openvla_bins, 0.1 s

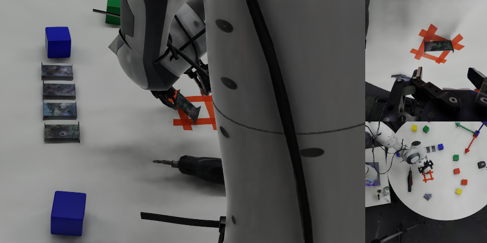R 21 -83 959, 22 45 87, -59 -64 48, 84. Camera 701, 20 -68 -71

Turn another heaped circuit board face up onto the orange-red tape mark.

127 129 129 138 137 120 255
